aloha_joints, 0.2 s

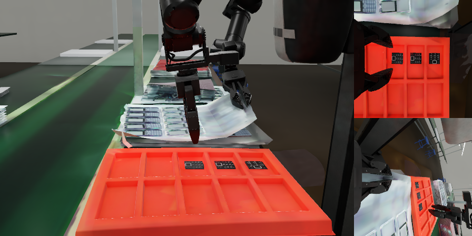R joints -56 -71 111 -116 -37 -13 29, 168 -64 93, -16 87 -46, 98 9 -17, 10. L joints -120 37 -157 -100 -12 -31 -33, 352 248 92, -14 -1 -99, -6 100 -1, 61. Camera 393 1088 397, 0 -96 -29, -100 -1 1
[-2.086, 0.638, -2.734, -1.752, -0.218, -0.545, -0.577, 0.66, -0.970, -1.240, 1.946, -2.033, -0.643, -0.230, 0.509, 0.11]

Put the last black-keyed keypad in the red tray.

[-2.102, 0.642, -2.737, -1.761, -0.210, -0.551, -0.585, 0.67, -0.939, -1.246, 1.960, -2.029, -0.541, -0.277, 0.430, 0.00]
